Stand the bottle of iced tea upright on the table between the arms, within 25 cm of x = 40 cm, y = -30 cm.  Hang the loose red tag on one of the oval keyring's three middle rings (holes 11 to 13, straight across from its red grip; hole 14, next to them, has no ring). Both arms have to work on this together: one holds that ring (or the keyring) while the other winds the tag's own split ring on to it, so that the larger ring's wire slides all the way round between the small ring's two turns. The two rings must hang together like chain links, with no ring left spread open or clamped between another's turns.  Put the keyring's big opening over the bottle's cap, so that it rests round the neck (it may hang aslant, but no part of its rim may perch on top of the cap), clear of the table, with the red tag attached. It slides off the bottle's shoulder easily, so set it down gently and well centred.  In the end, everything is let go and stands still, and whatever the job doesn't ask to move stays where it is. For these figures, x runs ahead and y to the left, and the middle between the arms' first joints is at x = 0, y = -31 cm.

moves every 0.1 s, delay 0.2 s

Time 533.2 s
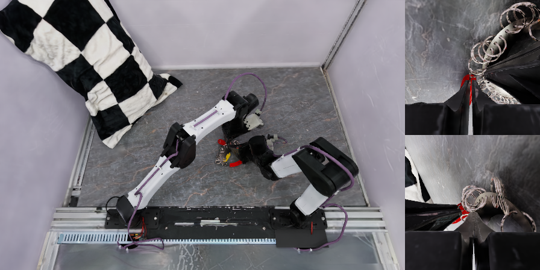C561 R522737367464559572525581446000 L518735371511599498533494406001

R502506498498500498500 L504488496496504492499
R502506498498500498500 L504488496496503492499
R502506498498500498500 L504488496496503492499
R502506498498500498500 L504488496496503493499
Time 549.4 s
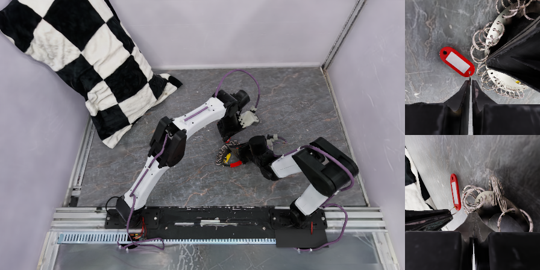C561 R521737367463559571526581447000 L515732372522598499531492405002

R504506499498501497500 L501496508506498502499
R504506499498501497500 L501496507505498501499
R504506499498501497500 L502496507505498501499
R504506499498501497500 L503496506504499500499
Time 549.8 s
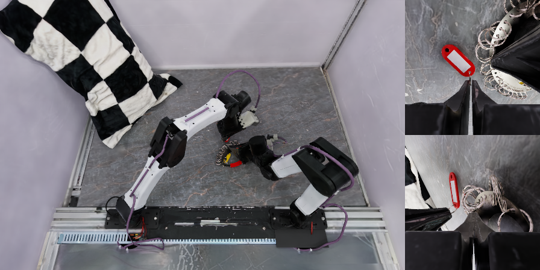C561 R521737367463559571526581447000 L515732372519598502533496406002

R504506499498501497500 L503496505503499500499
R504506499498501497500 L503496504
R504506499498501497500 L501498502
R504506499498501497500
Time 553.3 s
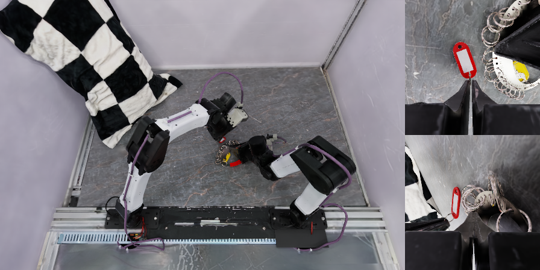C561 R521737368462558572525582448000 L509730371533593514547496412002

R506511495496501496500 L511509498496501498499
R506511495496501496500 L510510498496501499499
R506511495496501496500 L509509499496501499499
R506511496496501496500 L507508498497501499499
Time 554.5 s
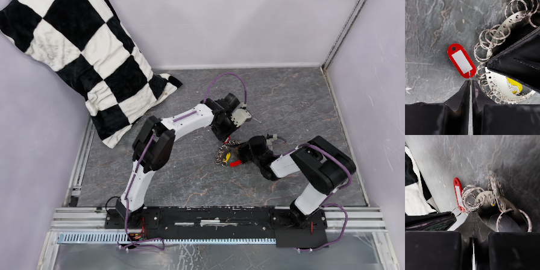C561 R521737368462558572525582448000 L514733371535593511547492412001

R506511495496501496500
R506511495496501496500
R506511496496501496500
R506511495496501496500
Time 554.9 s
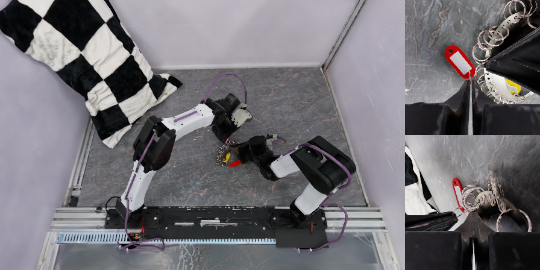C561 R521737368462558572525582448000 L514733371536593510547491412001

R506511495496501496500
R506511496496501496500
R506511496496501496500
R506511495496501496500
R506511495496501496500
R506511495496501496500 L500501500499502499499
R506511496496501496500 L500501500498504499499
R506511496496501496500 L501502500497506498499
R506511495496501496500 L501503500496507498499
R506511496496501496500 L501503499496509498499
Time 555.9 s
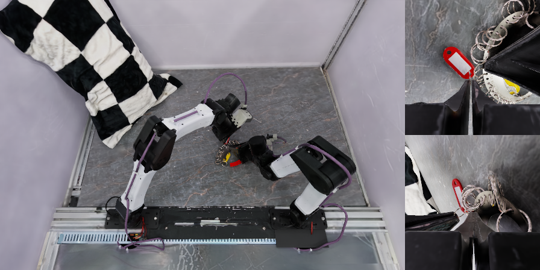C561 R521737368462558572525582448000 L515733371536593508546490412001

R506511495496501496500 L500503500495509498499
R506511495496501496500 L498503501495510498499
R506511495496501496500 L498503500494510498499
R506511495496501496500 L498503499494509498499
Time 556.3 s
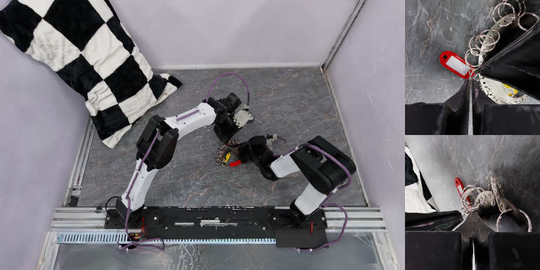C561 R521737368462558572525582448000 L516734370538592502540486409001

R506511495496501496500 L498502498495509498499
R506511496496501496500 L497502498496507498499
R506511496496501496500 L495502498497505499499
R506511495496501496500 L495502498498503499499
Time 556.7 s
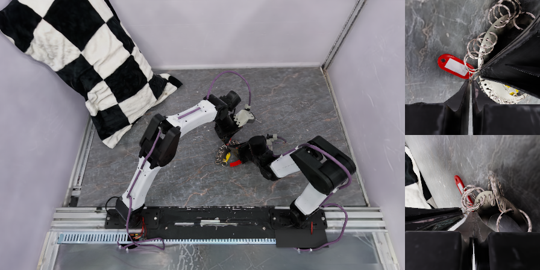C561 R521737368462558572525582448000 L517735371540592496533481408001

R506511495496501496500 L496502499
R506511495496501496500 L496502499
R506511496496501496500 L496502499
R506511496496501496500 L496502499
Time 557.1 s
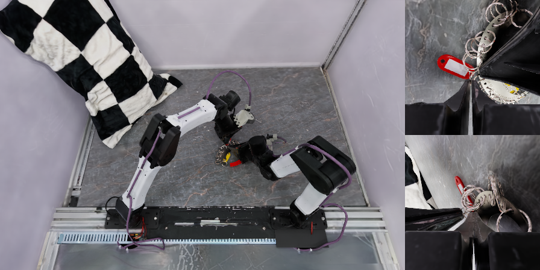C561 R521737368462558572525582448000 L517735370541591494531480407001

R506511495496501496500 L497503499
R506511495496501496500 L497503499
R506511495496501496500 L498503498
R506511496496501496500 L498502499
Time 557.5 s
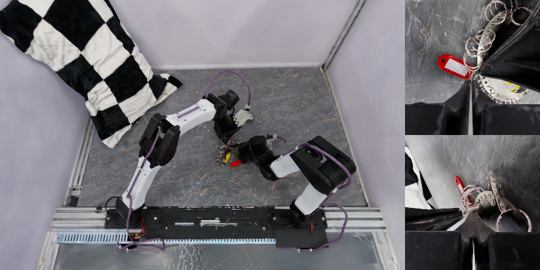C561 R521737368462558572525582448000 L517735371541591493530479407001

R506511496496501496500 L498502499
R506511495496501496500 L498502499
R506511495496501496500 L498502499
R506511496496501496500 L498502499
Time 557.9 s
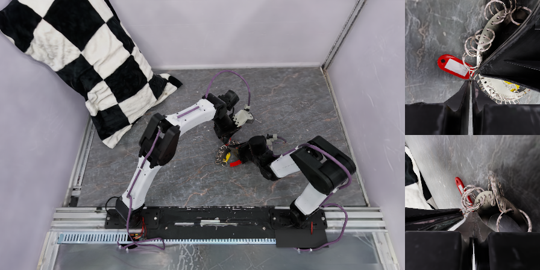C561 R521737368462558572525582448000 L517735370542591492529478407001

R506511495496501496500 L498502499
R506511495496501496500 L498502500
R506511496496501496500 L498502500
R506511496496501496500 L498502500
R506511495496501496500 L498502500
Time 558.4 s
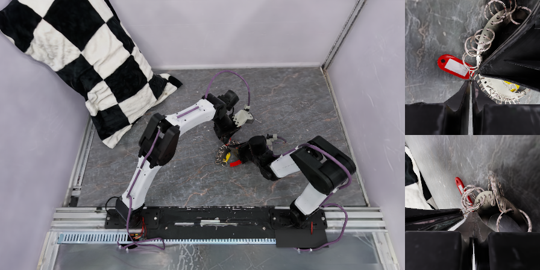C561 R521737368462558572525582448000 L517735370542590492529478407001

R506511495496501496500 L498502500499500503499
R506511496496501496500 L498502500498500504499
R506511496496501496500 L498502500497501506499
R506511495496501496500 L498502500496501508499
R506511495496501496500 L498502500496502508499
R506511495496501496500 L497502500497502509499
R506511495496501496500 L497502500497503508499
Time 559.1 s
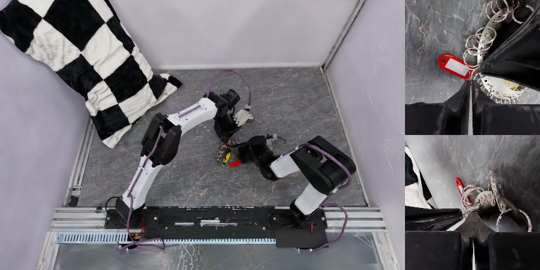C561 R521737368462558572525582448000 L516735371538592490530477408001

R506511495496501496500 L497501500497503509499
R506511495496501496500 L498501499497503508499
R506511495496501496500 L498501498497503507499
R506511495496501496500 L498501498498503505499
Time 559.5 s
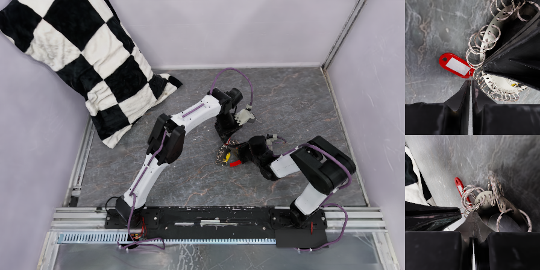C561 R521737368462558572525582448000 L515735371531594486531476408001

R506511496496501496500 L499501498499502503499
R506511496496501496500
R506511495496501496500
R506511495496501496500 L503501501
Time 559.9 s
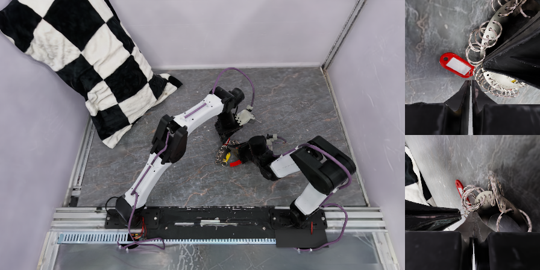C561 R521737368462558572525582448000 L514735371527595483532475409001

R506511496496501496500 L504501501
R506511495496501496500 L504500501
R506511495496501496500 L504500501
R506511495496501496500 L503500501
